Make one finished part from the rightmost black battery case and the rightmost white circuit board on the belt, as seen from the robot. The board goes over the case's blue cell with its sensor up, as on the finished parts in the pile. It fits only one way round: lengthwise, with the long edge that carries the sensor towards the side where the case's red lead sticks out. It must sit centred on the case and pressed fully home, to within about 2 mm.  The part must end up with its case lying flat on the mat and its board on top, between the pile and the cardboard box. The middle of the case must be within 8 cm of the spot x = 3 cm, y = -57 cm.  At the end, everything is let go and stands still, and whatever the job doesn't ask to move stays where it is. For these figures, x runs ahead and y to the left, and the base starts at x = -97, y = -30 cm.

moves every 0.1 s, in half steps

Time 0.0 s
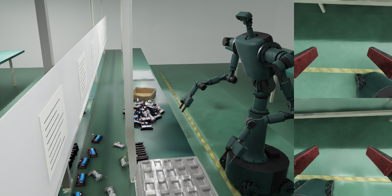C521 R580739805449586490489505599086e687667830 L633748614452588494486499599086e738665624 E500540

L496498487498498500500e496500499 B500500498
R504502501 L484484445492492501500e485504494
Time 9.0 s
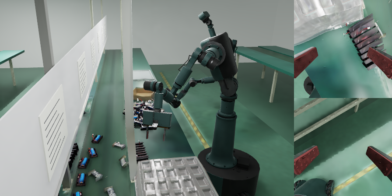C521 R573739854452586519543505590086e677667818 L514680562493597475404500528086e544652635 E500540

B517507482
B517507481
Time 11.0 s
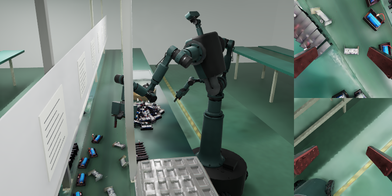C521 R576739870456586527559505581086e672667815 L465680593489597477411500545086e508652660 E500540

B517507482
B517507482
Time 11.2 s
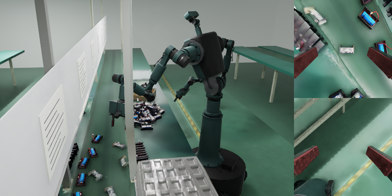C521 R577739871456586528560505580086e672667815 L462680596488597477411500546086e506652662 E500540

B517507481
B513505486
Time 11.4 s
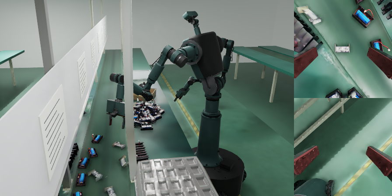C521 R577739873457586529562505578086e672667815 L456680601488597477413500548086e502652666 E500540

B508503492
hold
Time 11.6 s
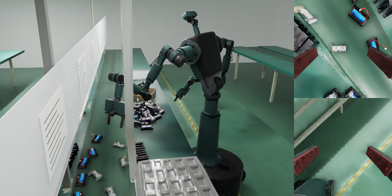C521 R578739873457586529563505578086e671667815 L454680603487597477413500549086e500652667 E500540

hold
hold
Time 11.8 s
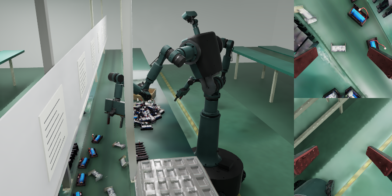C521 R578739873457586529563505578086e671667814 L454680603487597477413500549086e500652667 E500540

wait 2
L503528498e518512504
L518592494e557532509
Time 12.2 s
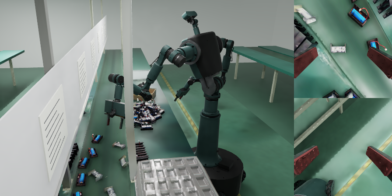C521 R578739874457586529563505578086e671667814 L454685602487596477413499549086e503654668 E500540

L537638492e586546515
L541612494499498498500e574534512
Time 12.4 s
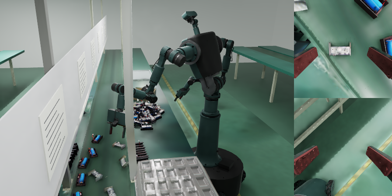C521 R578739873457586529563505578086e671667814 L458700602487597477413500549086e511658669 E500540

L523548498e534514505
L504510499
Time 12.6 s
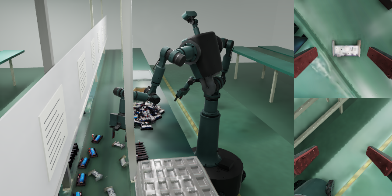C521 R578739873457586529563505578086e671667814 L460703602488597477412501548086e515659670 E500540

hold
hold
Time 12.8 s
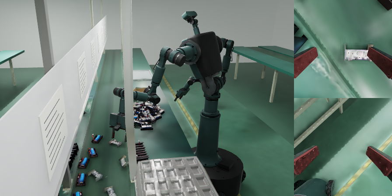C521 R578739873457586529563505578086e671667814 L460703602488597477412501548086e515659670 E500540

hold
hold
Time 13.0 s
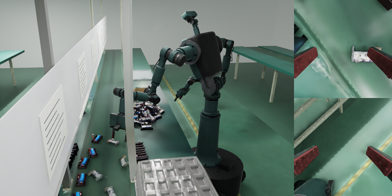C521 R578739873457586529563505578086e671667814 L460703602488597477412501548086e515659670 E500540

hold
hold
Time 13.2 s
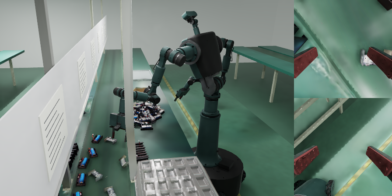C521 R578739873457586529563505578086e671667814 L460703602488597477412501548086e515659670 E500540

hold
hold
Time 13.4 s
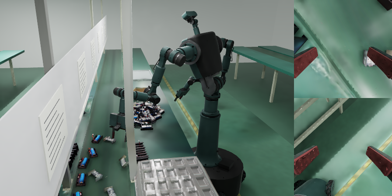C521 R578739873457586529563505578086e671667814 L460703602488597477412501548086e515659670 E500540

hold
L478502521e492496506
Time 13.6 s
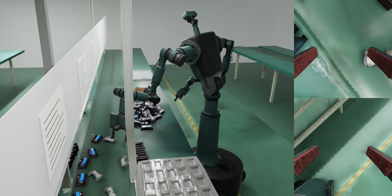C521 R578739873457586529563505578086e671667814 L459703602488596476412501548086e514659670 E500540

L429504569502500499500e475484524
L394500602e461474534
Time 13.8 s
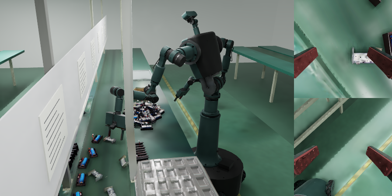C521 R578739873457586529563505578086e671667814 L450704611489597477412501547086e511657673 E500540

L412494586e468478531
L463496538e488490514
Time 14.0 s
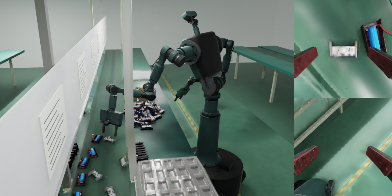C521 R578739874458586529563505578086e672667814 L442703619488597478412500548086e508655676 E500540

L493498508
hold
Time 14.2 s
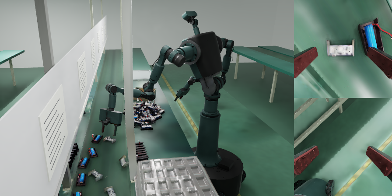C521 R579739874458586529563505577086e672667814 L441703620488597478413500548086e508655676 E500540

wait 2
L503512498
L506524495
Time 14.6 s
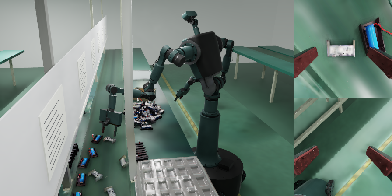C521 R579739874458586529563505577086e672667814 L441704619488597477413500548086e508655676 E500540

L508526494498500501500
L506526495
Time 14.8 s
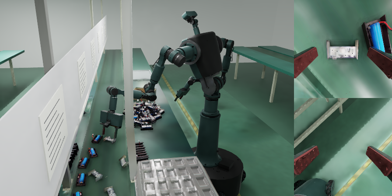C521 R579739874458586529563505577086e672667814 L442707619487596477412500548086e510656676 E500540

L504526499
L503524500
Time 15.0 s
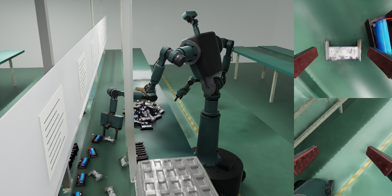C521 R579739874458586529563505577086e672667814 L442710619487596477412500548086e511657676 E500540

L502522499
L502520499
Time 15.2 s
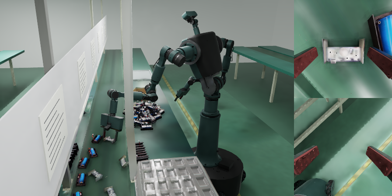C521 R579739874458586529563505577086e672667814 L443712619487596477412500548086e512657676 E500540

L500516500
L500514500
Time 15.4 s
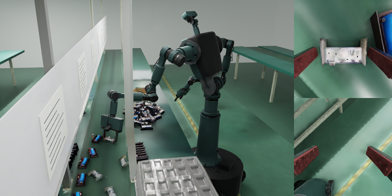C521 R579739874458586529563505577086e672667814 L443714619487596477413500548086e512657676 E500540

L500508500500500500460
L502502499500500500460
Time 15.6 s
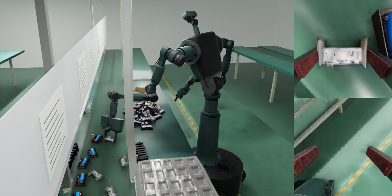C521 R579739874458586529563505577086e672667814 L443715619487596477412500548070e512657675 E500540

L502500499501500502460
L500500500500500500460
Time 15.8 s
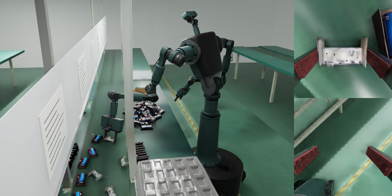C521 R579739874458586529563505577086e672667814 L443715619487596477412500548070e513657675 E500540

L500500500500500500460
L500500500500500500460
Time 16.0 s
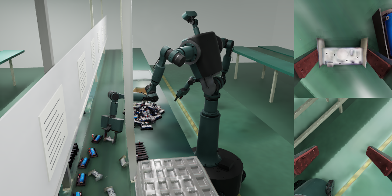C521 R579739874458586529563505578086e672667814 L443715619487596477412500548070e513657675 E500540

L500488500
L500476500
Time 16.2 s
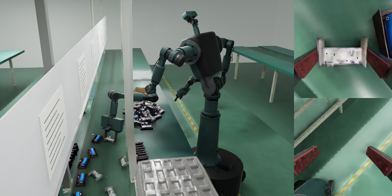C521 R579739874458586529563505578086e672667814 L443714619487596477412500548070e512657676 E500540

L502472499
L500472500
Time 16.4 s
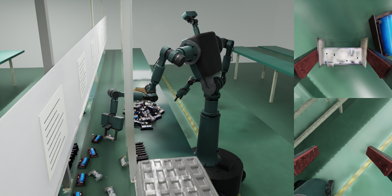C521 R579739874458586529563505578086e672667814 L443711619487597477413500548070e512657676 E500540

L497478500
L499478498
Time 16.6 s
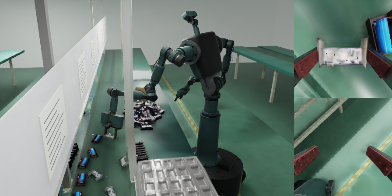C521 R579739874458586529563505578086e672667814 L443708619487597477413500548070e511656676 E500540

L500474500
L500472500
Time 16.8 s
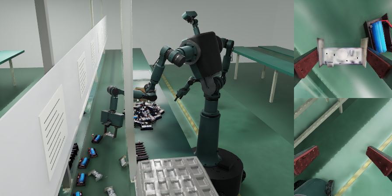C521 R579739874458586529563505578086e672667814 L443705619487597477413500548070e510656676 E500540

L500472500
L499478498
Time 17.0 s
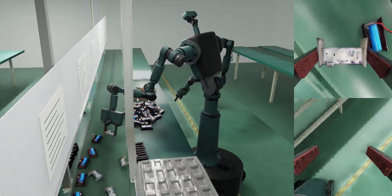C521 R579739874458586529563505578086e672667814 L443703619487597477413500548070e509656677 E500540

L499490498
hold
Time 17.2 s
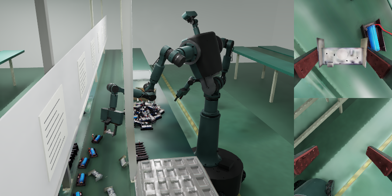C521 R579739874458586529563505578086e672667814 L443702619487597477413500548070e509655677 E500540

hold
hold
L496500501500504500490e499500498
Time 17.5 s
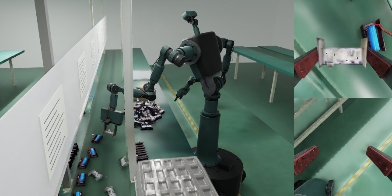C521 R579739874458586529563505578086e672667814 L443702619487596477413500549070e509655676 E500540

L487502500500514500490e497502490
L479502499503526500490e497504477
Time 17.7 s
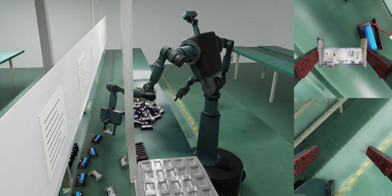C521 R579739874458586529563505578086e672667814 L441702619485597479417500555070e508655675 E500540

L470502500503536500490e495506466
L464502499502546499490e494506459
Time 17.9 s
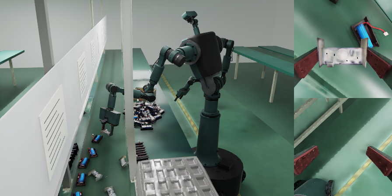C521 R578739874458586529563505578086e672667814 L437702619482597482427499568070e508656671 E500540

L461502502502554499490e492506453
L460502503500558500490e494504449
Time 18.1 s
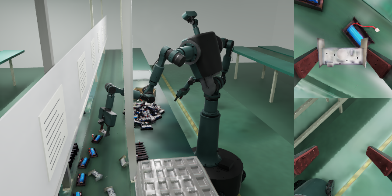C521 R578739874458586529563505578086e672667814 L433702620479597487444499583070e507657666 E500540

L462500503500562500490e494504446
L465498504500562500490e493500445
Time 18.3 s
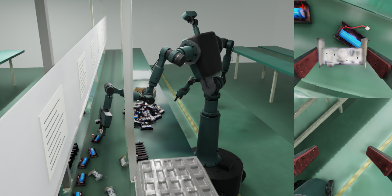C521 R578739874458586529563505578086e672667814 L429702621477597493466499594070e506657660 E500540

L469498506498560501490e496500448
L475500507498556501490e497498452
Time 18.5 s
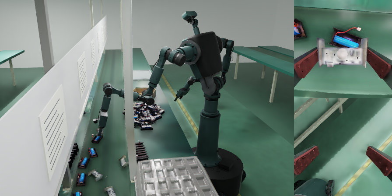C521 R578739874458586529563505578086e672667814 L425702622475597498489499599070e505657655 E500540

L480500507498548501490e496496458
L486498505498540501490e498496464
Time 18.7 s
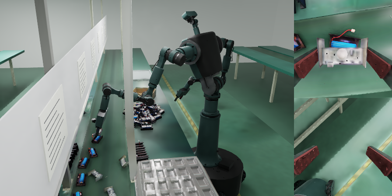C521 R578739874458586529563505578086e672667814 L424702623474597501503500600070e505656651 E500540

L491498504500530500490e497496472
L496498501500516500490e498498484
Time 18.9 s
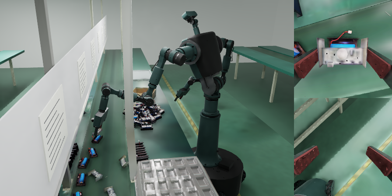C521 R578739874458586529563505578086e672667814 L422702623474597504516500599070e505656648 E500540

L500500500e501500494
hold
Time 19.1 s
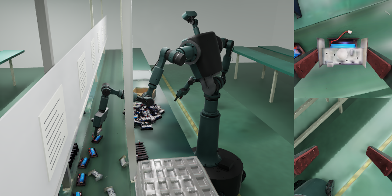C521 R578739874458586529563505578086e672667814 L422702623475597504517500599070e505656648 E500540

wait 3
L498506501
L496510501
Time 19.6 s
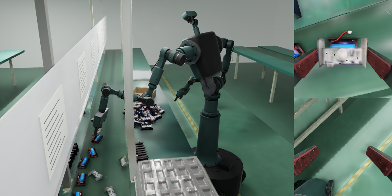C521 R578739874458586529563505578086e672667814 L422702623475597504517500599070e505656648 E500540

L496510501
L496508501
